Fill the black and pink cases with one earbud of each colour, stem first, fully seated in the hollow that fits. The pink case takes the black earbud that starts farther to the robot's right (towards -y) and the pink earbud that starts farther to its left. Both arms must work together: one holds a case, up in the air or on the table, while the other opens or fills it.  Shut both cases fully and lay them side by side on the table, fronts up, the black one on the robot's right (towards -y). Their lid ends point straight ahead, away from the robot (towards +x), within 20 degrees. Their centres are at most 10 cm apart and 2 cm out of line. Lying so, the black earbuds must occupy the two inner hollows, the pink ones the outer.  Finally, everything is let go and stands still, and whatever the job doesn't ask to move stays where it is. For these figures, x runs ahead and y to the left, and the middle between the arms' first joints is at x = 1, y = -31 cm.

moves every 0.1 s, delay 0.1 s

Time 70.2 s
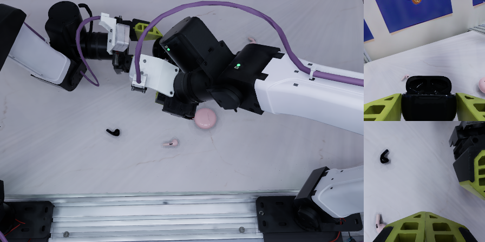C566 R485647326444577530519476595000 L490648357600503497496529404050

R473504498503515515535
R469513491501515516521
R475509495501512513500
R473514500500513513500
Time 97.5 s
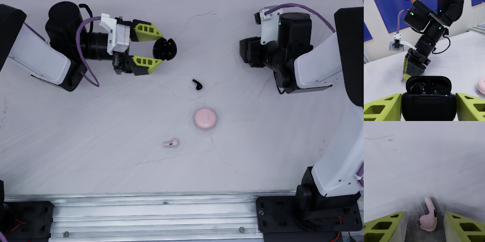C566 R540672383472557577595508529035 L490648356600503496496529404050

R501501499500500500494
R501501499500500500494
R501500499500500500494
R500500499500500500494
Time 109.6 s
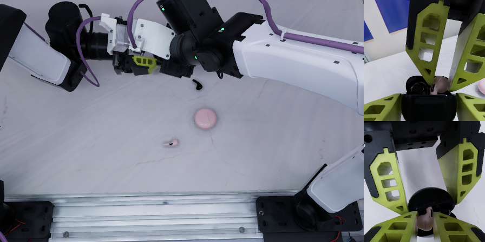C566 R486645352455575548521456588015 L490648357600503497496529404050

R499498500
R499498500
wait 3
R500499500500500500514
R500499500500500500507
hold
R501502498
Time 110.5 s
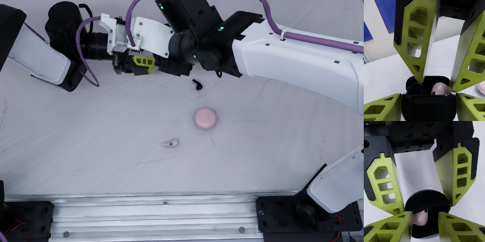C566 R486644352455574549521455587024 L490648356600503497496529404050

R501503498
R501502498
R501503498
R502501497
R503500496
R509494492
R514488488
R524482485499497502500
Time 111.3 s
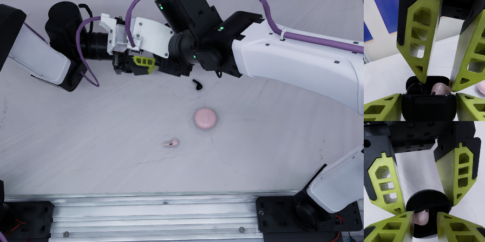C566 R487644351455575549521456587023 L490648356600503497496529404050

R532477484499495505500
R541482487498493506500
R547490489496492506500
R539498489495491505500
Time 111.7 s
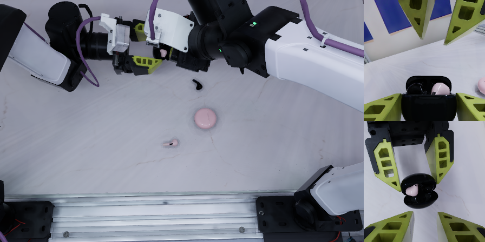C566 R495636351450571549522456587023 L490648356600503497496529404050

R536505489494487507500
R535508491494484510500
R532509491495485510500
R513518494495482513500
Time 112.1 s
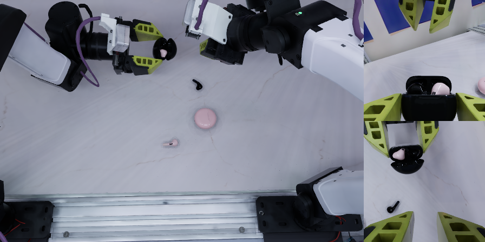C566 R512636354442569543521462590023 L490648356600503497496529404050

R493527496496478516500
R486526495496481513500
R479526498497485512495
R473516499500488512495
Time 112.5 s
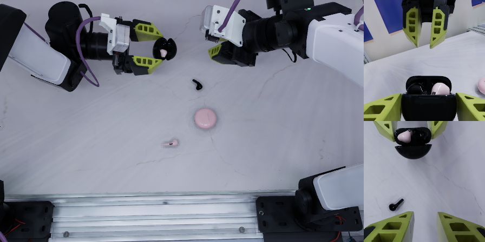C566 R510644354430565529511470595021 L490648356600503497496529404050

R470515502501490511494
R475516499499492509494
R478512497499493508494
R481508497498495508495
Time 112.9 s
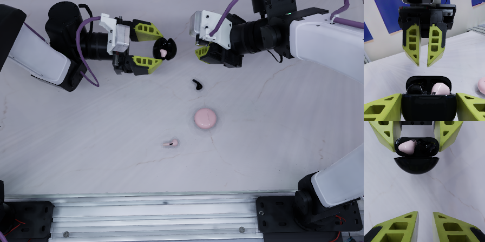C566 R503648356423560524506469595012 L490648356600503497496529404050

R483508496498496507495
R485508495497496506495
R487507495497497505495
R489507494497497505500
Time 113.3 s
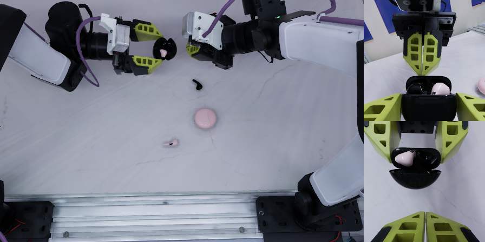C566 R499650357421557522504468595001 L490648356600503497496529404050

R489506495497497504500
R489506495496497504500
R491506495496497504500
R493502495497498504507
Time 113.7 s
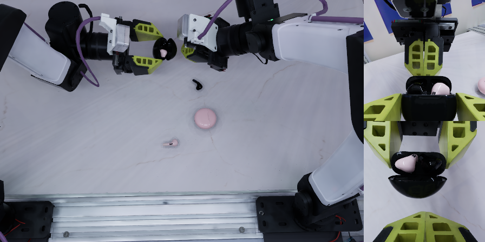C566 R496652357420556520503470595000 L490648356600503497496529404050

R495499496498498504500
R496498496498499504500
R496499495498498503500
R497500495498498503500
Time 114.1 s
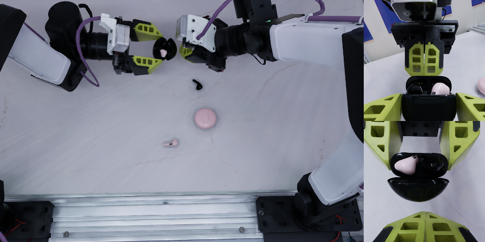C566 R496652357419555520503470595000 L490648356600503497496529404050

R498500495498498502500
R499501496
R500503497
R500503498
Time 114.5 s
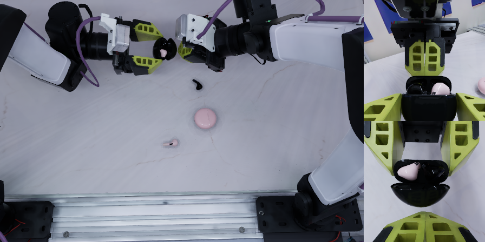C566 R495651356417553518502471596000 L490648356600503497496529404050

R501503498
R501503499
R501502499
R501502499
R501502499
R501502499
R501502499
R501502499
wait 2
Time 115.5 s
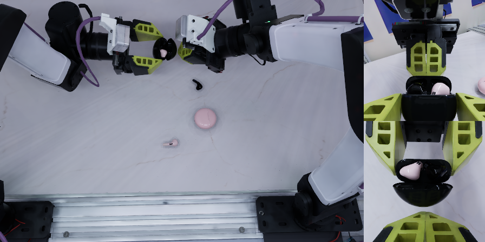C566 R495652356417554518502472596000 L490648356600503497496529404050

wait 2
R498497499500501499500
R495495498501502499500
R494491497
R494488498501503499500
R497483501502503499500
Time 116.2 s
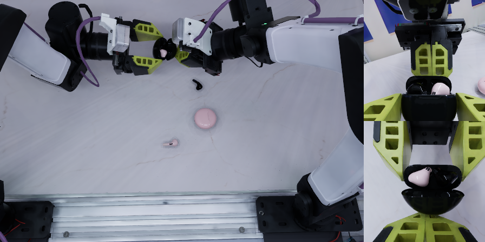C566 R493652354418554516501474596000 L490648356600503497496529404050

R497479500503503499500
R497475500503502500500
R497471500504502500500
R497471501505501501500
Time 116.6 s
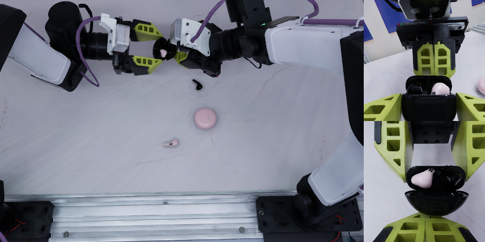C566 R493652353419556516502476597000 L490648356600503497496529404050

R496470502505501501500
R497472504505501501500
R498474506505501501500
R499476507505502501500
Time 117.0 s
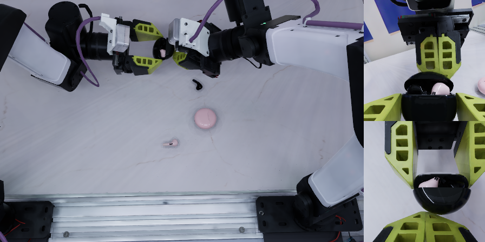C566 R492650351419556515502476597000 L490648356600503497496529404050

R499477507505502501500
R499477507506502501500
R499477507506502501500
R499480508505502501500
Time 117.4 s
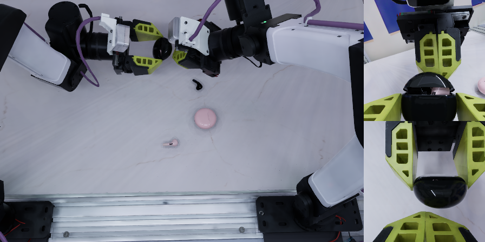C566 R492648351419556516502475597000 L490648356600503497496529404050

R500488506503502501500
R501498503
R501503500
R501503500
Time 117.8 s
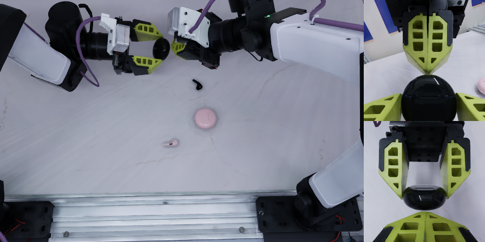C566 R492644353418554519503471596000 L490648356600503497496529404050

R501503500
R501502499
R500502499
R500502499
R500502499
R500502499
R501502499
R500502499
R500502499
R500502499
R501502499
R501502499
hold
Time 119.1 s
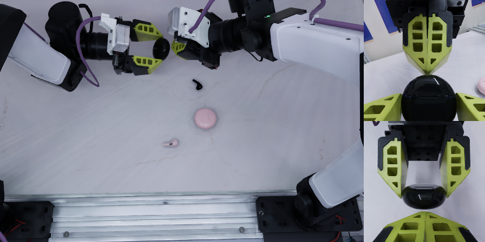C566 R492644353418554519504472596000 L490648356600503497496529404050

hold
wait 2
R506497499
R512494498
R520488499497499495500 L495501501496494503490
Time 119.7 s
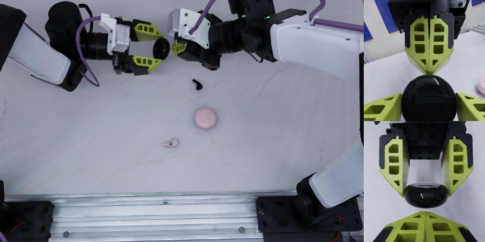C566 R492644353419555519504472596000 L490648356600503497496529404050

R526483500493498490500 L491501502492487505490
R517476505489497485500 L487503502489481506490
R507472510487496481500 L485504503488478507490
R497482510482497477500 L484509506487476508490
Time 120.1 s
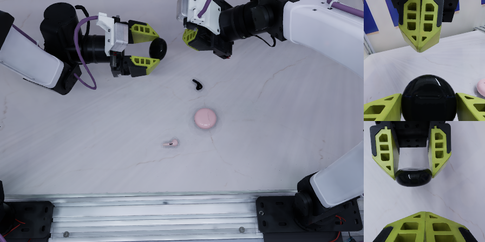C566 R497636357423561519503474597000 L488647356600507507505522403050

R494498507477498474500 L483513507486475508490
R493508499475498472500 L482514508486475508490
R496510496475499471500 L482515508485475508490
R504512490480499477500 L483515506484475508490
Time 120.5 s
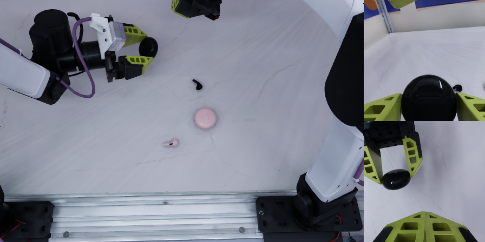C566 R491628366438578508497488599000 L481649358593518531530512405050

R510515484484500484500 L484514505484475508490
R515517480487500488500 L483515504484475507490
R510513487491500492500 L482517504484475507490
R506509493494500494500 L481519504484475507490
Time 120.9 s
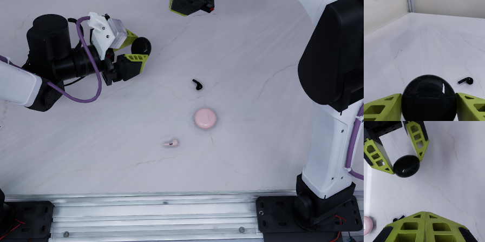C566 R492629364446584501496496600000 L478651359584528546547504412050

R504508495495499496500 L480520503484474508490
R502507497496499497500 L480519503485474507490
R501505498497499498500 L479519502485474507490
R500502499 L479520502485474507490
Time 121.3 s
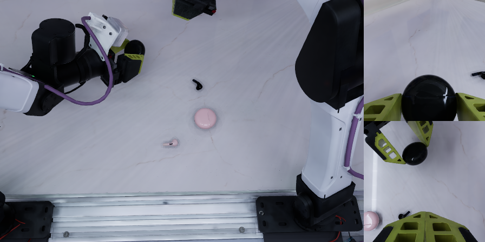C566 R493631363449586497496501600000 L473655360569541559566497425050

L479520502485474507490
L480518504486473507490
L481513506487473507490
L483509508489473506490
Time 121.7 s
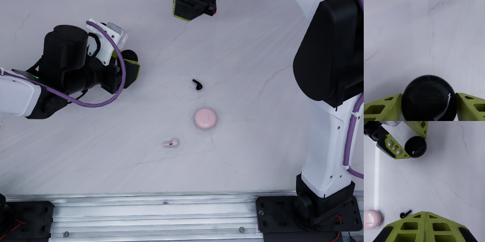C566 R493631362450586496496502600000 L468662359551557564581493442050

L483508508489473506490
L483511506489473506490
L483515505488473506490
L484521503487473507490
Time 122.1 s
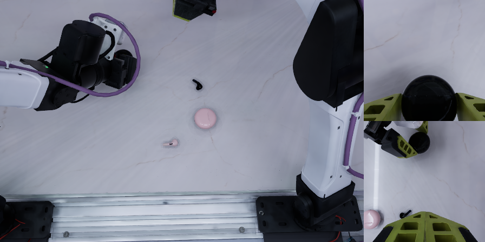C566 R493631362450586496495502600000 L465664361532567567593494463050

L484528501486473508490
L486526498489479507490
L487524497490481507490
L488521497492483507490
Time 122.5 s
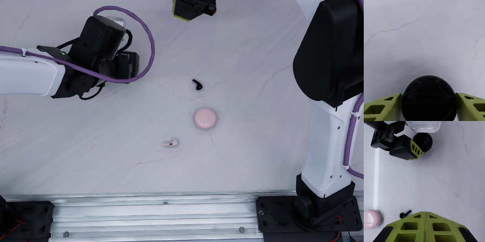C566 R493631362450586496495502600000 L462668361513576563599496485050

L491519500493484506490
L492518499494486506490
L492516498495489505490
L493513497497493504490
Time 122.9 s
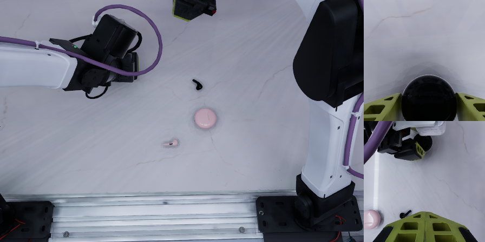C566 R493631362450586496495502600000 L461671361503580559600499497050

L495512498498495503490
L496513499499496503490
L497515499499497503490
L497516499499497503490
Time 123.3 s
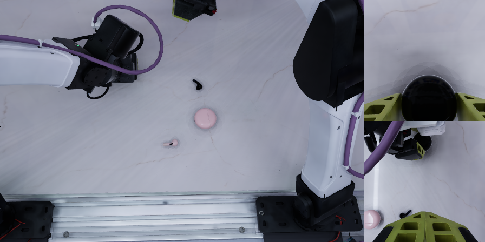C566 R493631362450586496495502600000 L460672361501581558600499499050

L497514500500497503490
L498511500500498503490
L498510500501498502490
L498509500501498502490
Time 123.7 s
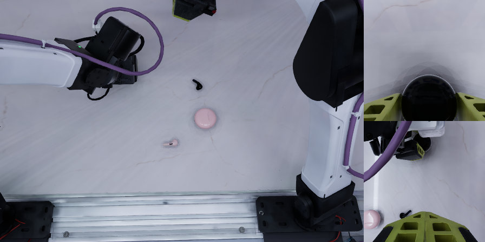C566 R493631362450586496495502600000 L460674361501582558600500499050

L498509500501498502490
L498508500
L499505500
L499503501
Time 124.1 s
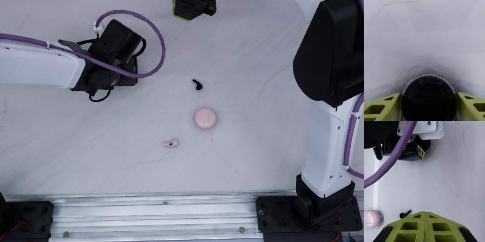C566 R493631362450586496495502600000 L460675361499582558600501500050

hold
L499502499
L499502498
L499502498
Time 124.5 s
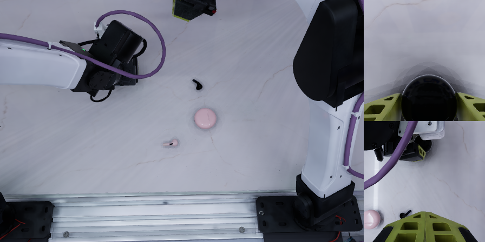C566 R493631362450586496495502600000 L460676361498581559600501501050

L499501499
L499501498
L499501498
L499501498
L499501498
L499501498
hold
L499501499
L499501499
L499501498
L499501498
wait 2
L499501498499500501514
L499501499499500501514
L499501499499500501513
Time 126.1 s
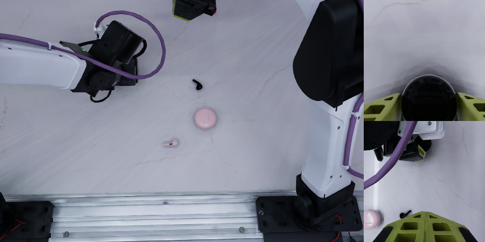C566 R493631362450586496495502600000 L460676361498581559600502501056

hold
L501498501
L501498501
L501485500
L501471499
L506462497501508499500
L512454496502516498500
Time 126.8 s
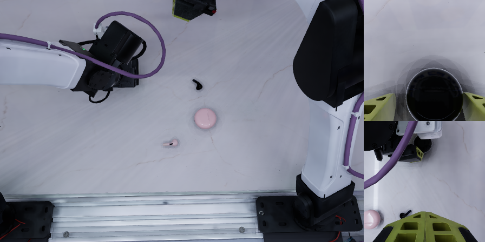C566 R493631362450586496495502600000 L458675359496583556600504501062

L522455494503524496500
L529461490502528497500
L535470484501531498500
L540475479501532498500
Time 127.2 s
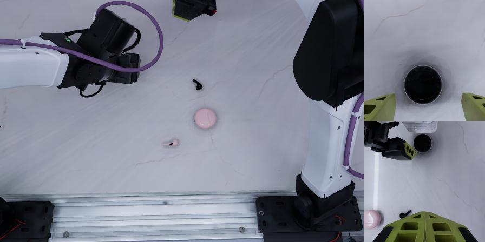C566 R493631362450586496495502600000 L463665356509583556598503480062

L543476477502532497507
L544476476502532496507
L545477475502532496500
L546478475502532495500
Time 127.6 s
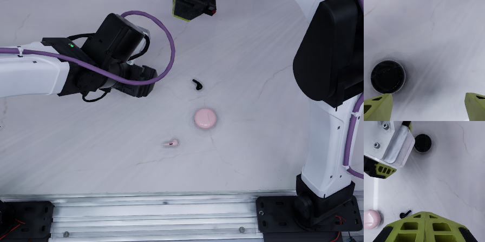C566 R493631362450586496495502600000 L474663348523584549588503453068

L548479475503532495500
L550477476504532493500
L551477477504532493500
L551479478503531493500
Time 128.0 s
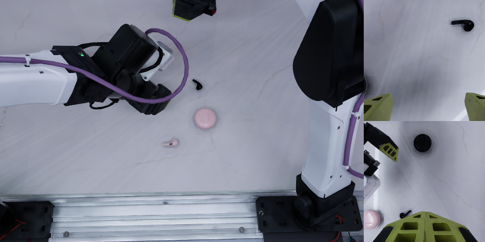C566 R493631362450586496495502600000 L484662340534585540574503433068

L550483480503531493500
L545490481502529494500
L535494484501524495500
L531494487501522495500
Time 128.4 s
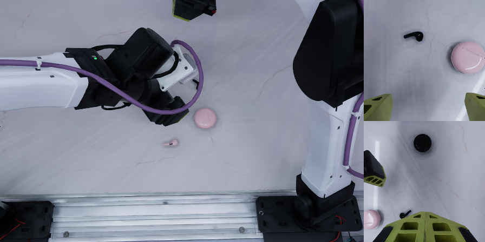C566 R493631362450586496495502600000 L495662333545585528552501415068

L530491490502521494500
L530491492502520493500
L527492492502518494500
L523491495502514493500
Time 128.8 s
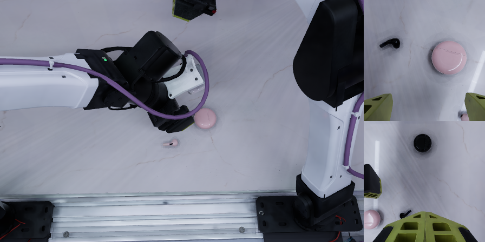C566 R493631362450586496495502600000 L499663330548585522540500408068

L522491496502514493500
L522491497502515493500
L522493497502516493500
L522493498501517493500
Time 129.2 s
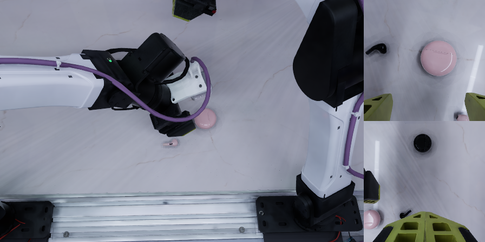C566 R493631362450586496495502600000 L501664328550585516531500405068

L520492499501515493500
L519490501502512492500
L515489501501509493500
L514489502501507493500
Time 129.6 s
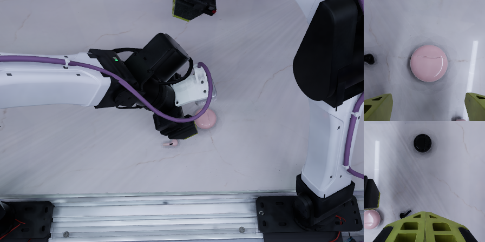C566 R493631362450586496495502600000 L504665327552585511521499402068

L513489503501505493500
L513489503501504494500
L511490504502503494500
L509492505502502495500
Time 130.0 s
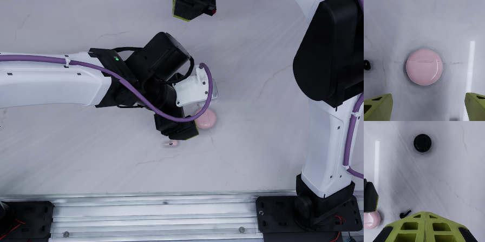C566 R493631362450586496495502600000 L505664326554584508517499401068

L505495504501501497500
L503497504
L501498503
hold
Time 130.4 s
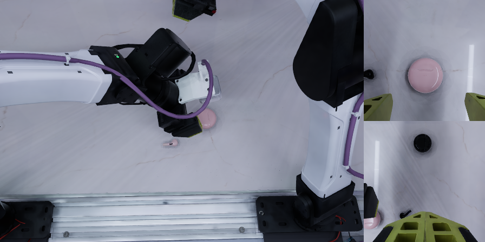C566 R493631362450586496495502600000 L507663327557582508515499401068

hold
hold
L505511501500501500500
L509519503
L512524503500503500500
